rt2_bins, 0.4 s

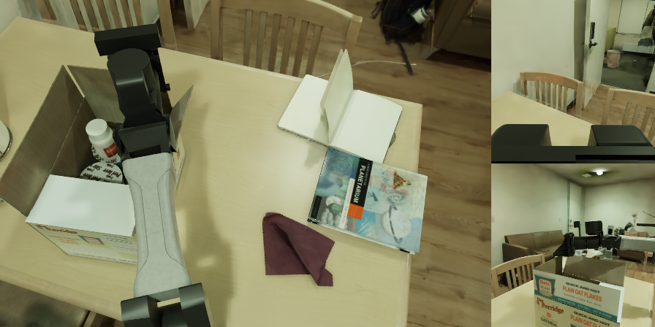R 609 332 293, 87 48 -11, 48 -88 -1, 8. Camera 145 0 814, 50 14 -85, 27 -96 0

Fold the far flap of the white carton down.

0 103 125 120 121 140 128 226
